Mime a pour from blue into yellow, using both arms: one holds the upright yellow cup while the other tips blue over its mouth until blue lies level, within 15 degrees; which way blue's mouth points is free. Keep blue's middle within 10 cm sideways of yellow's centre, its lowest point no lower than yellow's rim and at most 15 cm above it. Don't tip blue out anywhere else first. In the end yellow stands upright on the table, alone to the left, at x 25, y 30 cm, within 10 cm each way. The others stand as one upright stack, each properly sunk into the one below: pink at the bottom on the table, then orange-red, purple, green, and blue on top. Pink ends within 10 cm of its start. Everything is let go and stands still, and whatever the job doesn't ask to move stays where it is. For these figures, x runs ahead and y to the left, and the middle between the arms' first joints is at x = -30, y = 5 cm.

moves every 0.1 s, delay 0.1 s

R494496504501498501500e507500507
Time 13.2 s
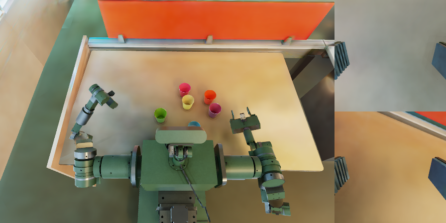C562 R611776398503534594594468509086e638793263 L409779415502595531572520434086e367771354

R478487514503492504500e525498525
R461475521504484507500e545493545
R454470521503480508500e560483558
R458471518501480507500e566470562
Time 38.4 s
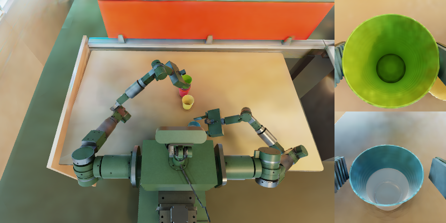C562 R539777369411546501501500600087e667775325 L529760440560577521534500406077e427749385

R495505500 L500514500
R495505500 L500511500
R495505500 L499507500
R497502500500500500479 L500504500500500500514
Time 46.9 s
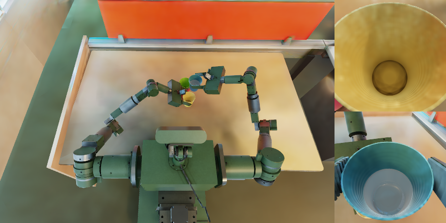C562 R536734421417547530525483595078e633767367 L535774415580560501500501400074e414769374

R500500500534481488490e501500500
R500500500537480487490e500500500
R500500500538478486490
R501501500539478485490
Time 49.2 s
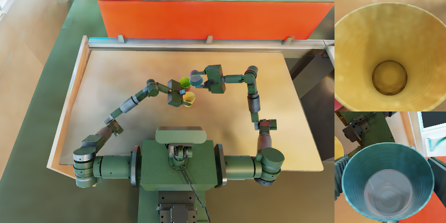C562 R537733422417547531470417547078e632767368 L535774415580560501500501400074e414769374

R499501500464520513490
R500500500464520513490
R499499499465520513490
R499500499466519512490
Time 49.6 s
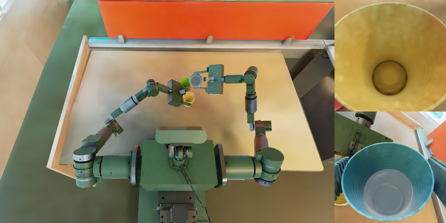C562 R537733422417547531512461591078e625770368 L535774415580560501500501400074e414769374

R500500500469517511490
R500500500472516511490
R499500500485509506490e487505499
R499500500497501501490e492502500
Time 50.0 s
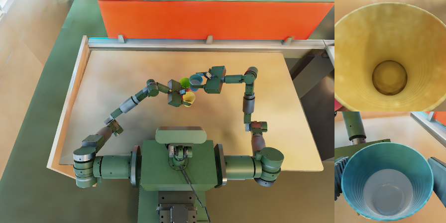C562 R537733422417547531535500594078e620772367 L535774415580560501500501400074e414769374

hold
hold
hold
hold
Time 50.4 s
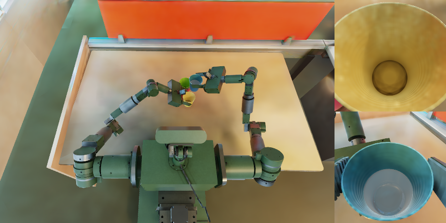C562 R537733422417547531535500594078e618772368 L535774415580560501500501400074e414769374

R492504511e499498502
R475512536e498492508
R466524553e496488512
R475523545e497490510
R490512519e499496504
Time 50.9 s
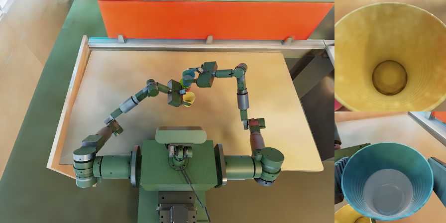C562 R526742440417547530535501594078e617769370 L535774415580560501500501400074e414769374

R498501503
hold
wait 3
L481501500500503501490e488501499
L438501498499509501490e462502495
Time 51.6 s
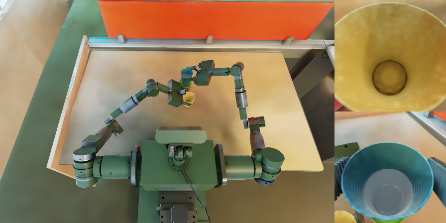C562 R526742441417547530535501594078e617768371 L532775414580561498497500400074e410769373

L409497495499513500490e443502490
L424494494500511499490e453500491
L467497496500505500490e480499496
L493499498
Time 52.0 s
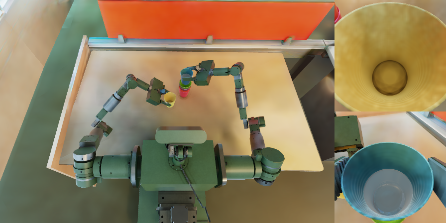C562 R526742441417547530535501594078e617768371 L503774413578561487483500401074e395770371

L500500500
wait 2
L484503509500498500490e490500497
L445509528499495501490e467497492
L402511544499491501490e444491486
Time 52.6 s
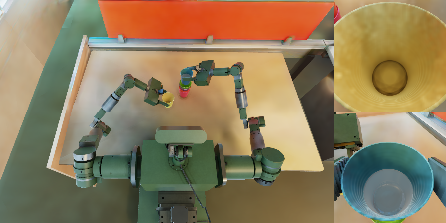C562 R526742441417547530535501594078e617768371 L494775417579560488485500401074e388768369

L378506547499489500490e433485479
L384498537501490500490e440483479
L423494520501493500490e461487485
L468497507500497500490e483494493
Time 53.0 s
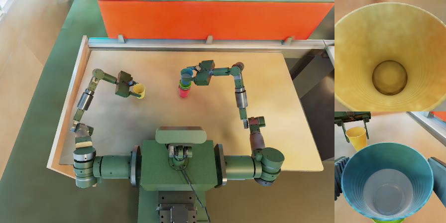C562 R526742441417547530535501594078e617768371 L449775434579561500500500400074e368764362

L495500501
hold
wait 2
R500506500 L500503500
R500512500 L500506500
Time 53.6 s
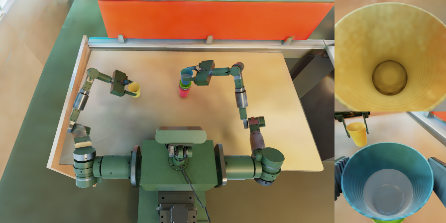C562 R526742441417547531535500594078e617769371 L448775434580560500499501400074e365763361

R500515500 L500507500
R500515500 L500507500
R500514500 L500507500
R500514500e494511492 L500507500
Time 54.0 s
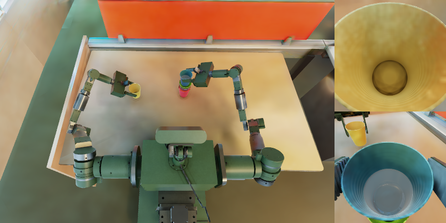C562 R525747441417547530534500594078e617772368 L448777433580560499499500400074e365764360

R500514500e493511491 L500507500
R500514499 L500507500
R500514499 L500507500
R500514500 L500507500
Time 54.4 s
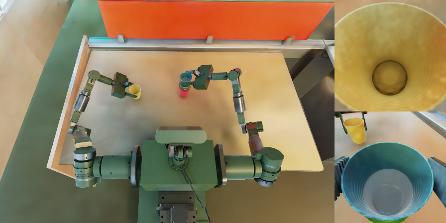C562 R525753441417547531535500594078e616775365 L448780433580560499499500400074e366765360

R500514500 L500507501
R501514500 L500507501
R500511500 L500507500
R500508500 L500507500
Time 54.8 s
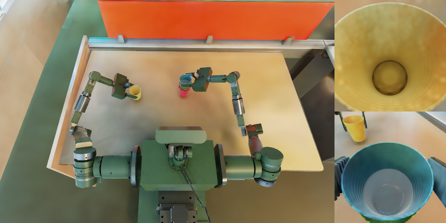C562 R525759441417547530534500594078e616778363 L448783433580560499499500400074e366766359

R500504500500500500514 L500504500500499500514
R500501500500500500510 L500501500500499500514
L500501500500500500505
hold
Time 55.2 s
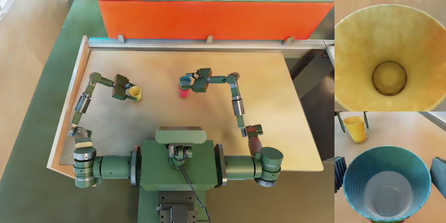C562 R525759441417547530534500594087e617778362 L448785433580560500500500400087e365766358

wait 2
R519488493 L480488500
R537475487 L461475500
R543471486 L454471500
R543472485 L454471500
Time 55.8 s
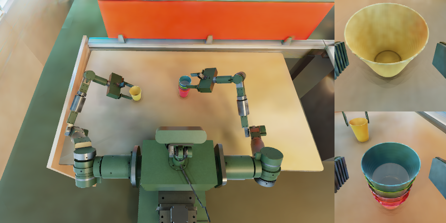C562 R537752436417546530534500594087e622777362 L436778433580560499499500400087e361762358

R524484493 L475484501
R507496499 L494496501
hold
hold
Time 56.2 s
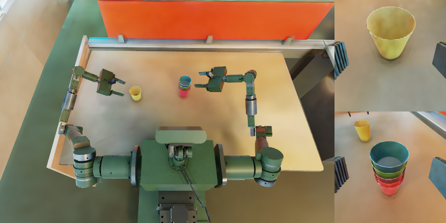C562 R544747434417546530534500594087e628775362 L428772434580561500500501400087e356758358

hold
hold
hold
hold
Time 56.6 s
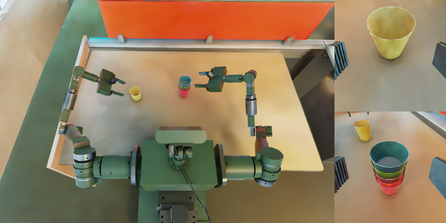C562 R544747434417546530534500594087e628775362 L428772434580561500500501400087e356758358

hold
hold
hold
hold
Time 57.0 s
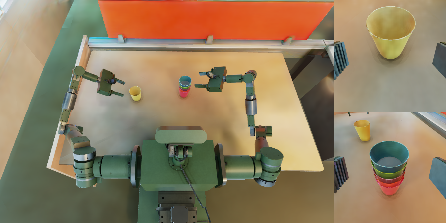C562 R544747434417546530534500594087e628775362 L428772434580561500500501400087e356758358

hold
hold
hold
hold
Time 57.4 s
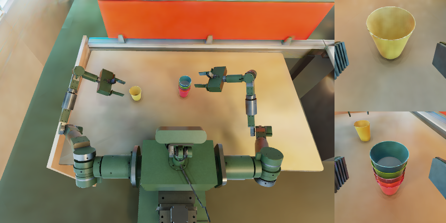C562 R544747434417546530534500594087e628775362 L428772434580561500500501400087e356758358

done
